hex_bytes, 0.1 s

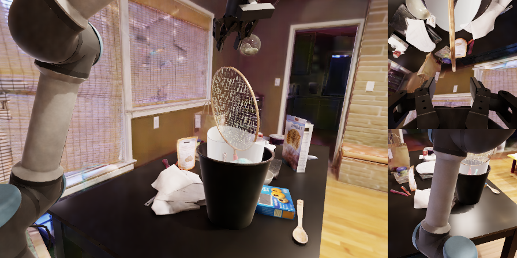R 106 -105 730, -11 72 68, -92 18 -34, 50. Camera 523, 1 22 98, 100 -3 0

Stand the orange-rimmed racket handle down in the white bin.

7FC7FD80680080080069A
